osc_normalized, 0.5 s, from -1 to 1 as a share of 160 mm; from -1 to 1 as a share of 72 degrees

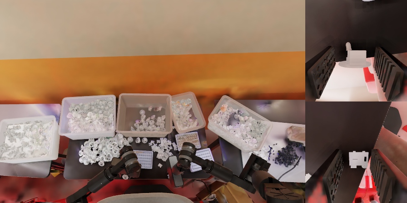R 228 -129 13, -2 13 -99, -99 -16 0, 30. L 238 105 19, -23 11 -97, -28 -96 -4, 43. Camera 65 -17 1242, 44 -3 -90, -5 -100 1

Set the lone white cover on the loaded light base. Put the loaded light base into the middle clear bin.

[0.001, 0.002, 0.019, -0.001, 0.000, -0.003, 1.00, -0.003, 0.001, 0.023, -0.007, 0.000, 0.007, 1.00]
